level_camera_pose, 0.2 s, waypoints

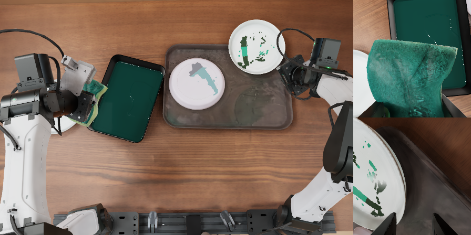R 314 863 414, -21 84 50, 51 53 -67, 33. L -246 718 276, 17 89 41, 93 0 -38, 44. Camera 920, -2 95 30, 100 2 0
R578716354479584550551553433033 L439680319517589541593500462044

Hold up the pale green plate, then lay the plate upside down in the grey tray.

R578714354478583551552554434034 L439679319516589542593501463001
